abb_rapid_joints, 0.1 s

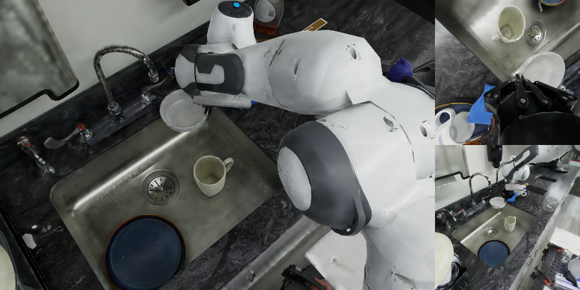R joints -22 30 6 -102 9 136 13, 654 -167 55, 11 14 -98, 61 77 18, 6. Camera 173 177 855, 40 -31 -86, -62 -79 0
MoveAbsJ [-22.0,30.1,5.6,-102.3,9.2,136.2,12.9], vmax, fine, tool0;
g_MoveTo 6.0;

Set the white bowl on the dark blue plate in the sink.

MoveAbsJ [-21.9,29.6,5.5,-103.5,9.0,136.7,13.3], vmax, fine, tool0;
g_MoveTo 0.0;
